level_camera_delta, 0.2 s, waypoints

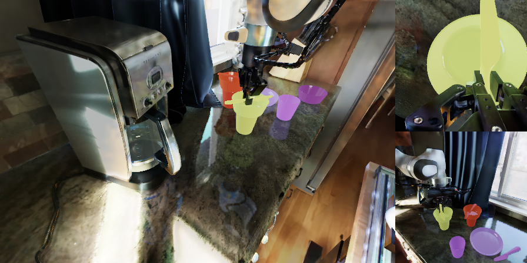R 163 291 549, 0 100 0, 26 0 -97, 16. Camera 428, 1 61 79, 100 -1 0

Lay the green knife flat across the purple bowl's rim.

R501493499500500500484
